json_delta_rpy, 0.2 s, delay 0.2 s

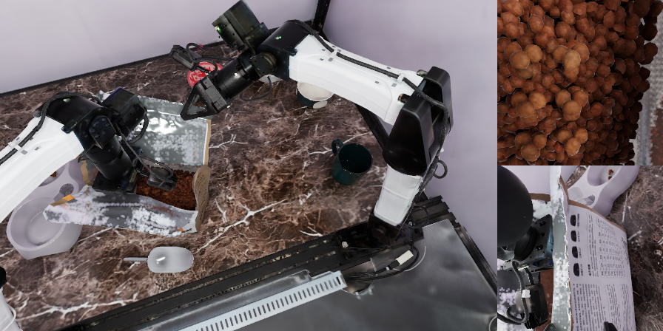R 321 -47 260, -4 85 -52, 65 -38 -66, 31. L 251 116 145, -10 -1 -99, -89 46 9, 25. Camera -72 -34 790, 41 -15 -90, -32 -95 1

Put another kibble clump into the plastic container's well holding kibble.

{"left": {"position": {"x": -3.5, "y": -5.8, "z": -0.9}, "rotation": {"roll": 0.0, "pitch": 0.2, "yaw": -0.1}}}
